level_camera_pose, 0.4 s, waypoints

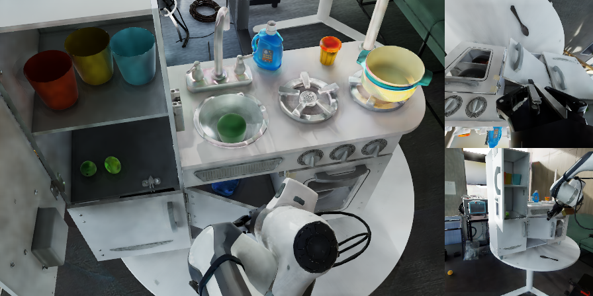R 62 842 439, -19 81 56, -95 0 -32, 1. Camera 1200, 0 81 59, 100 1 0
R515711360481581556405500468001

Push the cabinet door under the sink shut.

R519712374483580558404500472000
